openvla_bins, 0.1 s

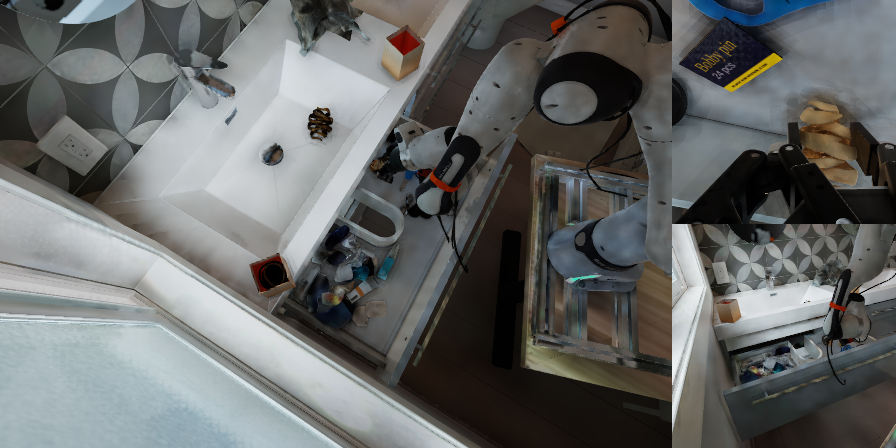R 140 -186 1095, -40 1 92, -32 93 -15, 42. Camera 751, -1 -30 -95

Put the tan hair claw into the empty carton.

128 128 128 128 128 128 5
